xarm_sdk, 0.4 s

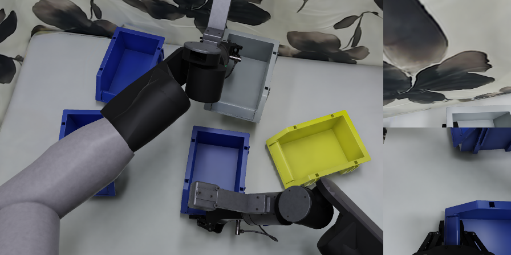R 292 54 32, 10 68 -73, 99 -14 1, 22. L 636 -4 141, 68 -20 -71, -27 -96 3, 10. Camera 147 63 850, 38 0 -93, 1 -100 0
right.set_servo_cartesian([292.1, 53.5, 32.3, 179.4, -43.4, 82.3])
right.set_gripper_position(262)
left.set_servo_cartesian([636.2, -4.4, 140.9, 177.9, -44.9, -13.9])
left.set_gripper_position(126)

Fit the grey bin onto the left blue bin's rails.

right.set_servo_cartesian([291.8, 53.4, 32.2, 179.5, -43.4, 82.3])
right.set_gripper_position(0)
left.set_servo_cartesian([633.7, -8.3, 145.7, 177.8, -44.8, -13.1])
left.set_gripper_position(0)
